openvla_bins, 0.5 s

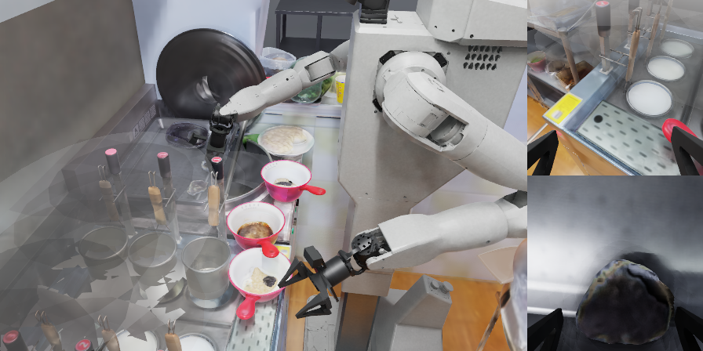R -197 -48 1656, -24 80 56, 4 -57 82, 89. L 64 284 983, -85 51 -8, -39 -52 76, 90. Camera 982, 0 -83 -56

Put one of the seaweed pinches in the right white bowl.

126 136 134 128 128 129 252 128 128 128 128 128 128 253
